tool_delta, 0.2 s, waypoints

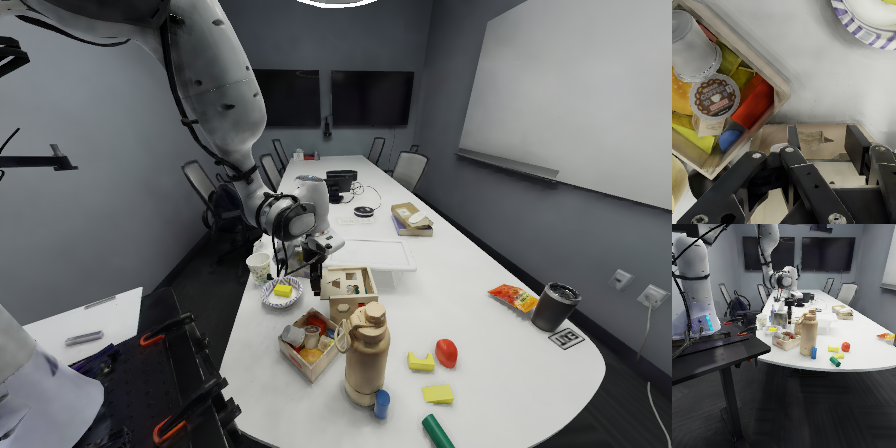R -63 475 498, 0 100 -1, -4 1 100, 42. Camera 597, 0 45 89, 100 1 0

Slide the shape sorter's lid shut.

R487503507499501498501
